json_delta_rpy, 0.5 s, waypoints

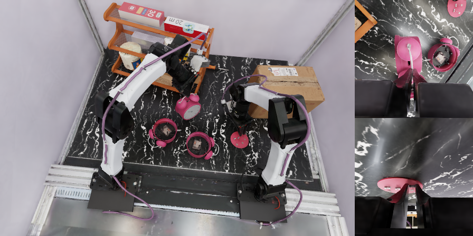R 276 -247 15, -19 -11 -98, 50 -86 0, 9. L 350 25 207, 8 -57 -82, -81 -52 28, 3. Camera -114 46 882, 45 2 -89, 7 -100 1

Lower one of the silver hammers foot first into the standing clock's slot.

{"right": {"position": {"x": -0.1, "y": 0.0, "z": 0.0}, "grip": 0.02}, "left": {"position": {"x": 3.4, "y": -24.9, "z": -29.9}, "rotation": {"roll": 1.6, "pitch": 2.9, "yaw": 3.5}, "grip": 0.00}}
